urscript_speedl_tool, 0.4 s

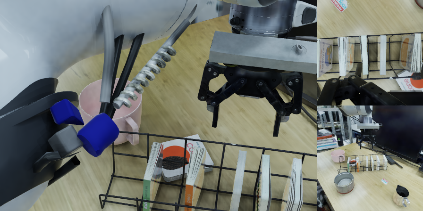R 133 525 520, -5 96 -26, -97 1 23, 84. Camera 710, 0 67 74, 100 0 0

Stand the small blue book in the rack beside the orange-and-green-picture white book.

halt
